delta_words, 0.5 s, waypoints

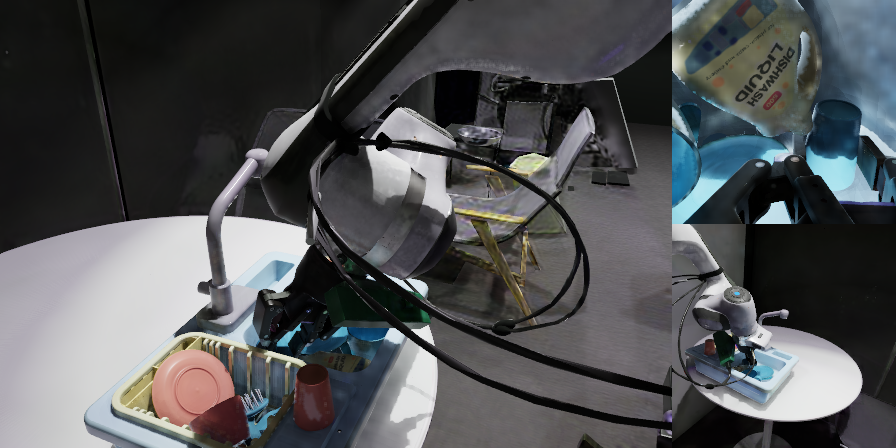R -74 434 536, -50 87 4, -76 -41 -51, 38. Camera 497, 0 43 90, 100 0 0

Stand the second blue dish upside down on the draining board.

R right 11 up 39 away 1 tipnear 10 cw 1 tipright 6 close 38
